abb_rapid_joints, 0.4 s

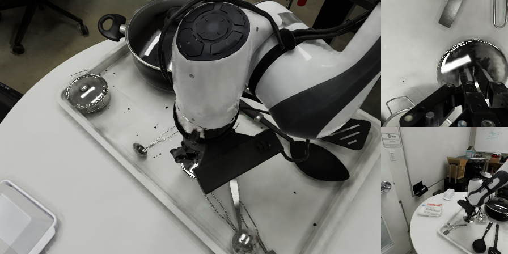R joints 16 68 -13 -84 25 149 94, 666 35 23, 0 1 -100, 97 -24 0, 15. Camera 809 165 536, -30 -34 -89, -74 67 -1
MoveAbsJ [15.5,68.5,-13.2,-83.8,25.1,149.3,94.5], vmax, fine, tool0;
g_MoveTo 15.3;

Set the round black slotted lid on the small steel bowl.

MoveAbsJ [15.5,68.5,-13.1,-83.7,24.7,149.3,94.9], vmax, fine, tool0;
g_MoveTo 0.0;
